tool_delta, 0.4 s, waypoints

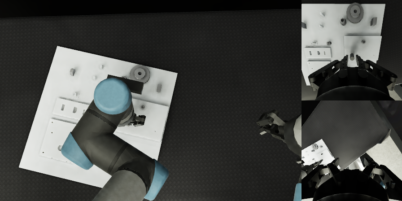R 274 781 98, -2 100 -1, 77 1 -64, 85. L -79 1033 196, 0 100 1, 97 0 -23, 28. Camera 1099, 0 97 24, 100 0 0

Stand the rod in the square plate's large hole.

R500500500 L499500510500500500501
